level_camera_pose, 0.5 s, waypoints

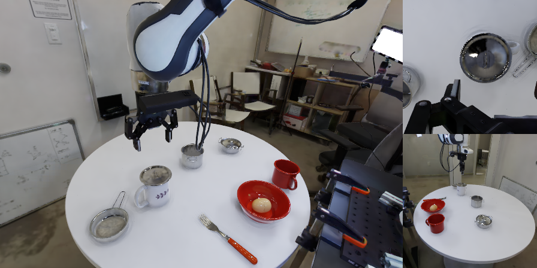R -120 301 482, 0 100 -1, -79 -1 -61, 88. Camera 510, 3 47 88, 100 -6 0
R470575371500600499421499439088

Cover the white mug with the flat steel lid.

done
